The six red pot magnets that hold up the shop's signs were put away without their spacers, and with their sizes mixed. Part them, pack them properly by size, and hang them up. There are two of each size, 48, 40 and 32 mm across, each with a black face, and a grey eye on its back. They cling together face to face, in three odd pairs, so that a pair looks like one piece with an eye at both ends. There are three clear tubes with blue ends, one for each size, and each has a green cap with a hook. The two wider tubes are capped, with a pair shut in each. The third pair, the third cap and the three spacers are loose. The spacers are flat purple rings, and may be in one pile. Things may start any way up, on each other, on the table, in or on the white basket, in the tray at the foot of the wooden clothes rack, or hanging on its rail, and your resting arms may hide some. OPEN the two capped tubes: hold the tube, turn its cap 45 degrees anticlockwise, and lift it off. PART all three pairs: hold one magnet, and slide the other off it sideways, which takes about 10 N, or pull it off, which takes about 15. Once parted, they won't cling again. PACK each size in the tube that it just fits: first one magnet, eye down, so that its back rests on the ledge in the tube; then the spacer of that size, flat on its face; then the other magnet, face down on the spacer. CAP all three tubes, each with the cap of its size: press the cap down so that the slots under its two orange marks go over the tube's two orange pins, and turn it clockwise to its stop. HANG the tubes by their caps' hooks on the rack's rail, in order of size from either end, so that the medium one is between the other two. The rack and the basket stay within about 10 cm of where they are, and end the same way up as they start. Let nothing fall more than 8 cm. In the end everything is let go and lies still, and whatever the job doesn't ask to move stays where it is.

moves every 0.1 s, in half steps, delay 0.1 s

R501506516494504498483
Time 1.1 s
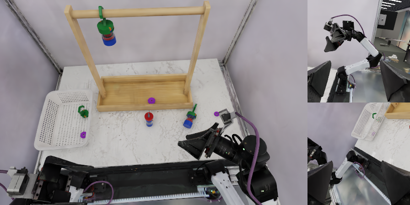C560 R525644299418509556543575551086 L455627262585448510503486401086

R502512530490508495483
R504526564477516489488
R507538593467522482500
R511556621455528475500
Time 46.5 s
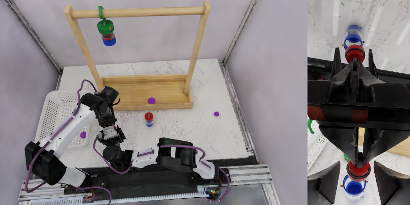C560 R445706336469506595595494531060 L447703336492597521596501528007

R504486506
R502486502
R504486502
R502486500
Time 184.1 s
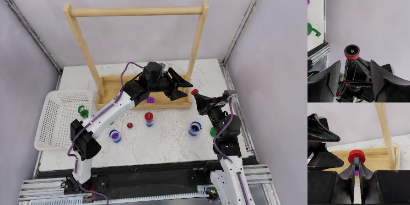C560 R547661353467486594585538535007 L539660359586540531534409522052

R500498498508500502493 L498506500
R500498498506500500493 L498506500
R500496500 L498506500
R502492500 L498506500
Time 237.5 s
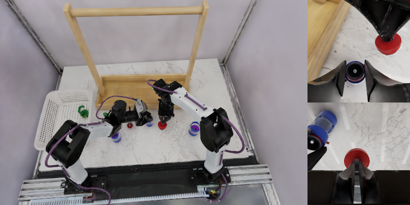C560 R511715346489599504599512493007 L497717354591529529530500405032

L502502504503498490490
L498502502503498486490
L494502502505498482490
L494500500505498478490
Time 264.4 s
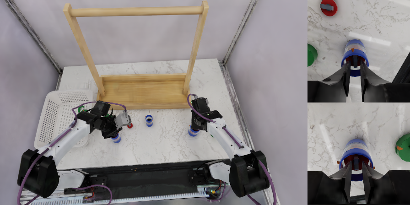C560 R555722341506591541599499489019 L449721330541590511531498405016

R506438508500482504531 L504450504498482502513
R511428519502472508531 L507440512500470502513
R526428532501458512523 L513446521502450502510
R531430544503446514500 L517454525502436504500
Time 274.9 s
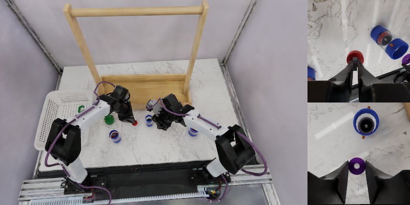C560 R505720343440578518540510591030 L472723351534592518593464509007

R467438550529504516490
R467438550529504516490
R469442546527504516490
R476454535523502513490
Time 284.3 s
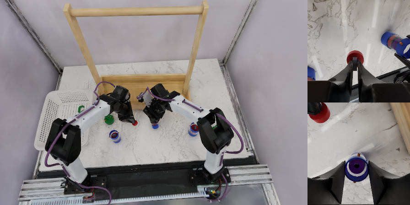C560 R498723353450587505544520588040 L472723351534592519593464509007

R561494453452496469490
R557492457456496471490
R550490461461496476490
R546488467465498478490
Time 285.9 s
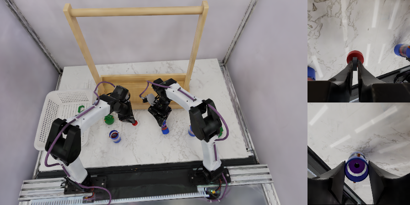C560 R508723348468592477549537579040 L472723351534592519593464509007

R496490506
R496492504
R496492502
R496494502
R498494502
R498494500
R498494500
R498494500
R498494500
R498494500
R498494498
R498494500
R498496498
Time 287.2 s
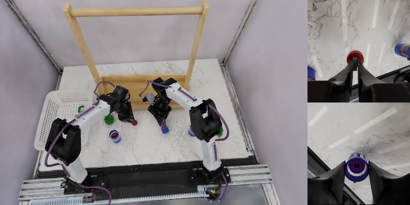C560 R508722348468592478549536580040 L472723351534592519593464509007

hold
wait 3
R504500492492500496490
R509500486486500491490
R509498486479500487490
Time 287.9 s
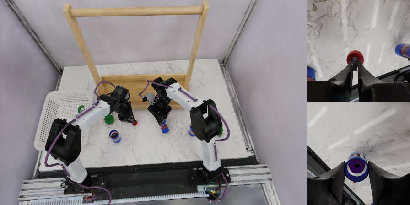C560 R508721348468592478549536580040 L472723351534592519593464509007

R509504488471500482490
R506520492471500482490
R506534492473500482490
R509534488477500487490
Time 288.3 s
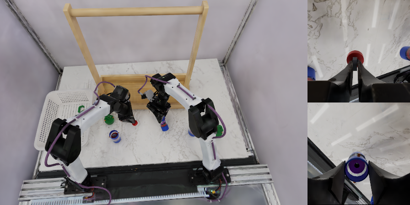C560 R507719350471592472550539577040 L472723351534592519593464509007

R509524486483500489490
R509520490486500491490
R507522490488500493490
R506524492490500493490
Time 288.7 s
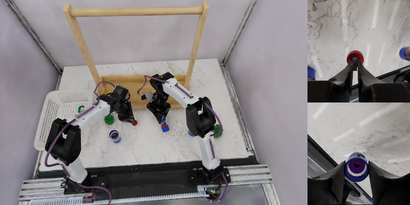C560 R508719349473591470551540576040 L472723351534592519593464509007

R504526494490500493490
R504524494490500493490
R504518494492500496490
R502506498
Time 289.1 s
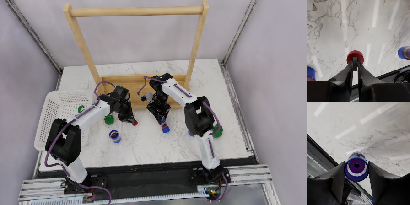C560 R508722348475591465552542574040 L472723351534592519593464509007

hold
R502494500
R500496500
hold
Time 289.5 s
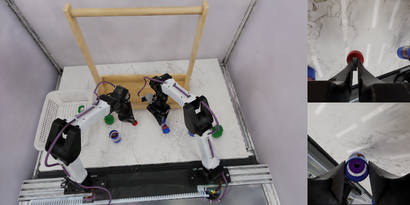C560 R509722348476590465552543574040 L472723351534592519593464509007

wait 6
R507496490498500498490
R513496479494500496490
R500498500494500496490
R485498521494500496490
R498496502
R518508473
R514516475492500494490
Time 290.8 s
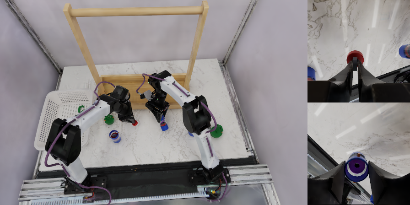C560 R508722349476590464552543574040 L472723351534592519593464509007

R491506510
R489492515506500502490
R511500485
R511516479494500496490
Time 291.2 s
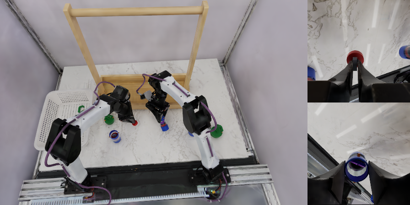C560 R508721349476590464552543574040 L472723351534592519593464509007

R491506510
R483494525
R494500506
R509516479494498496490
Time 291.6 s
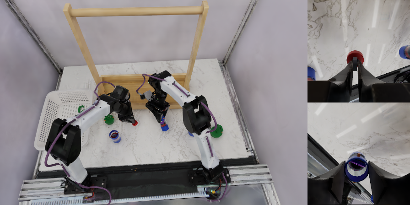C560 R507720350475591466552542574040 L472723351534592519593464509007

R511516477492498496490
R503504490
R500500494
R500500494
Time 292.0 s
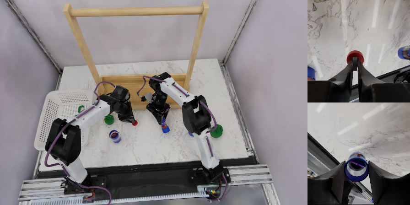C560 R508722348477590463553544573040 L472723351534592519593464509007

R500500494
R500502494
R500500494
hold
R500496500
R500496502
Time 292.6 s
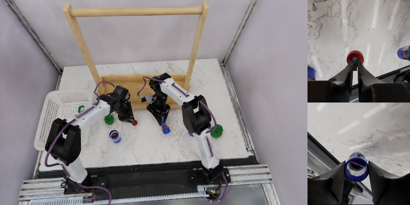C560 R509723348478590462553544572040 L472723351534592519593464509007

R500496502
hold
hold
hold
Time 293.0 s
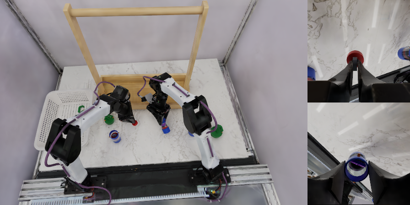C560 R509722348477590463552544573040 L472723351534592519593464509007

hold
R496502506506498504490
R491502512512494509490
R487500519521488519490
R482494529530484528490
R478488533540480536490
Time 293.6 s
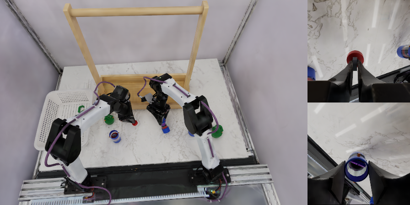C560 R508723348474591467547542577040 L472723351534592519593464509007

R474484539546476543490
R472484540549474545490
R469486544549474545490
R469492548549476545490
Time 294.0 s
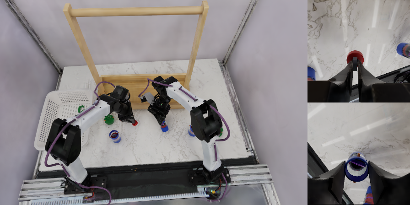C560 R507720349460590480530534589040 L472723351534592519593464509007

R469496548548476543490
R469498548546478541490
R467498548544478541490
R467498546542480539490
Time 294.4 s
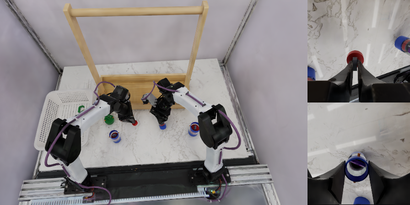C560 R506720351448584490516522596040 L472723351534592519593464509007

R469498544540482536490
R474500541534486532490
R476500537530488528490
R478502535523492521490
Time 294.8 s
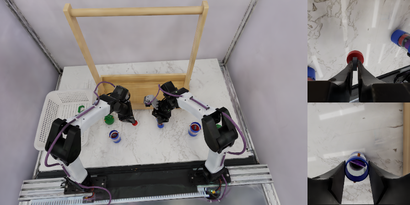C560 R505722352438578495507512599040 L472723351534592519593464509007

R482504531517494517490
R482502527513498513490
R487504523510498509490
R489504521510500507490
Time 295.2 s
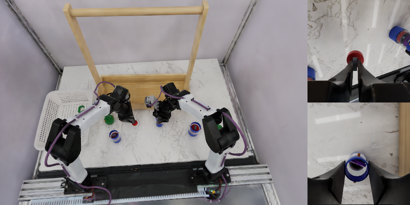C560 R504723353435576497505508600040 L472723351534592519593464509007

R489504521508500506490
R489504519508500506490
R489504519508500506490
R489504519508500506490
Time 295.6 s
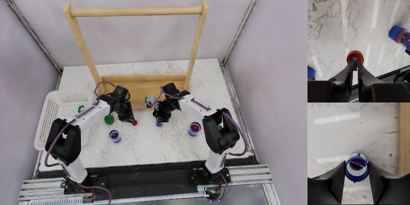C560 R504723353434575497504507600040 L472723351534592519593464509007

R491504517506500504490
R495504514
R497504510
R498504504
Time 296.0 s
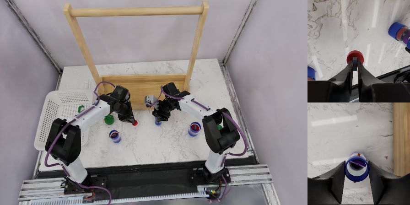C560 R503722355433574500504503600040 L472723351534592519593464509007

R498506502
R498506500
R498504500
hold
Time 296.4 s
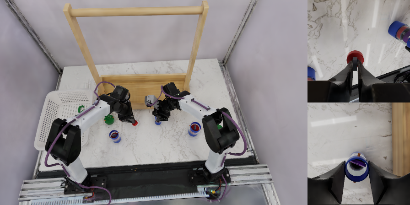C560 R503723356433574500504504600040 L472723351534592519593464509007

hold
R500502500498500500540
R500502500498500500540
R500502500498500500540
R502496502500500498509
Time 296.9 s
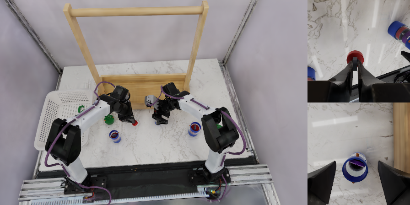C560 R502724355433574498504506600079 L472723351534592519593464509007

R502492502
R502492502
R502496500
R504498498
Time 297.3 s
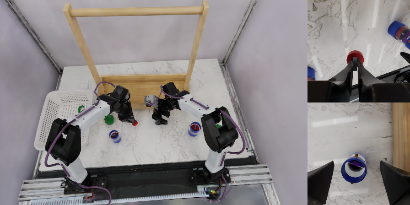C560 R502723356433574499504505600082 L472723351534592519593464509007

R502496500
hold
hold
R498496506506508502500
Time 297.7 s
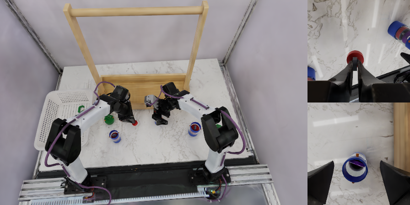C560 R502723355433574498504506600082 L472723351534592519593464509007

R493496512508516506500
R493496516509532511500
R497498516511546515500
R501498514513560519500
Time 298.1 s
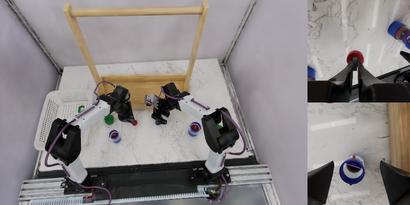C560 R502724356431572506513504599082 L472723351534592519593464509007

R499494518515570521500
R497492520517574523500
R493490522519576525500
R495490524520578527500
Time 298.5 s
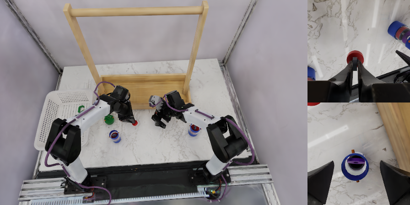C560 R504726355432567529541501591082 L472723351534592519593464509007

R498490526522580527500
R502488528526580528500
R504484530530582528500
R508480531532582528500
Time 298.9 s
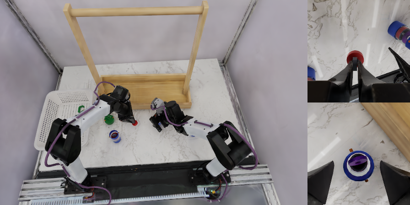C560 R503729355442561554567499574082 L472723351534592519593464509007

R512478531532582528500
R514480529532582528500
R521490525531582526500
R525502517529580522495
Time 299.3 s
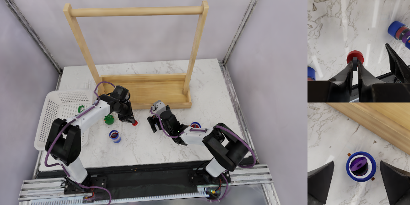C560 R502728357458548577587496550082 L472723351534592519593464509007

R531506512529578518495
R535502510531574516500
R538498508531572514500
R538496508531570512500
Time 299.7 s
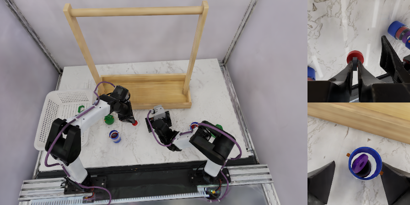C560 R503732357480539590597494524079 L472723351534592519593464509007

R533492510533568512500
R523486511533562512487
R519486509533558512487
R518486505529550512491
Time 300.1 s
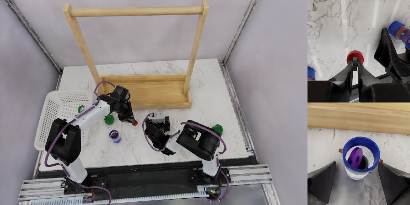C560 R504734358502529596600491500066 L472723351534592519593464509007

R516488503525544510500
R514490501519532509500
R512492499516526507500
R514494495512518505500
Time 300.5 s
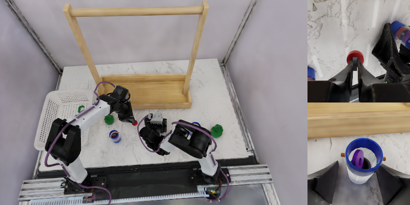C560 R504733359514522597599494487066 L472723351534592519593464509007

R512496493510514505500
R512498493508512504500
R512498493508512504500
R512498493508510502500
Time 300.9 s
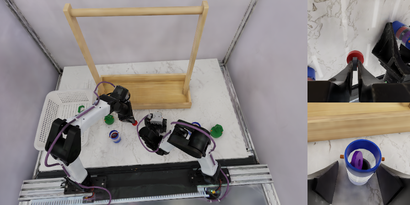C560 R504733359516521596599495485066 L472723351534592519593464509007

R510498493506510502500
R508498496504506502500
R508498498
R506500498
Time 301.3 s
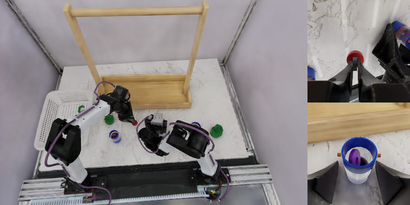C560 R505732359519518596598497481066 L472723351534592519593464509007

R504502498
R504502498
R502504498
R502504498
R502502498
R502502498
R502502498
R502502498
R502502500
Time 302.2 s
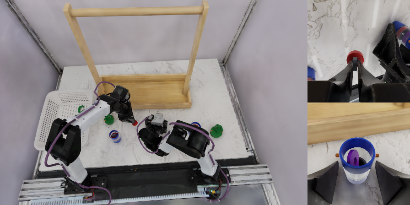C560 R506732358520518596598497480066 L472723351534592519593464509007

hold
hold
hold
R498500502500500500460
R498500500500500500460
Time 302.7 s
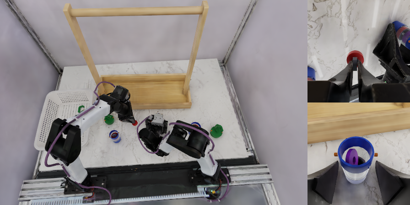C560 R506733358520518596598497480056 L472723351534592519593464509007

R498500500500500500460
R498500500500500500461
R500500500500500500460
R500500500500500500460
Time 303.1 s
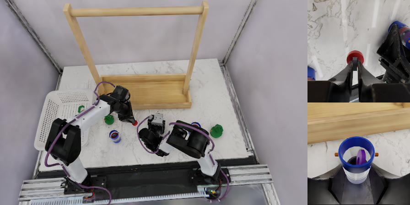C560 R506733358520518596598497480040 L472723351534592519593464509007

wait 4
R502498500498500498490
R504494498498500496490
R508488496492502496490
R512484493488502495490
R513476489480506501490
R507470486475508509490
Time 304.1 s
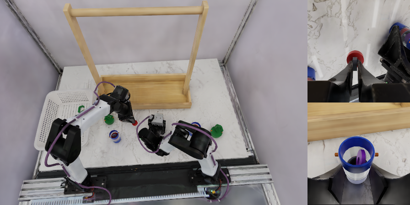C560 R508732357521522595598493481040 L472723351534592519593464509007

R501470484469512514490
R503476478463514518490
R514488469453516513490
R526494461445518511490
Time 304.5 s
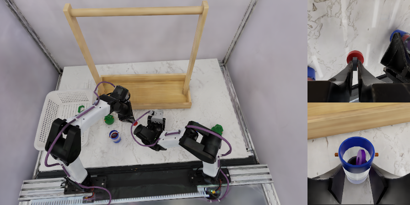C560 R505729354521539590598497478040 L472723351534592519593464509007

R529492458441520511490
R527484455439522514490
R519480455439524520490
R513476453437526522490
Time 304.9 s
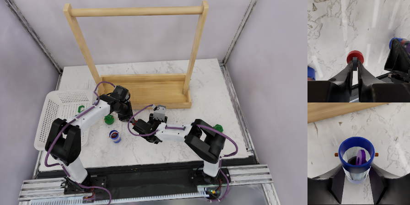C560 R508730349526564573596494471040 L472723351534592519593464509007

R505478450440526527490
R497480446442526529490
R493488442446526529490
R488490439448528531490
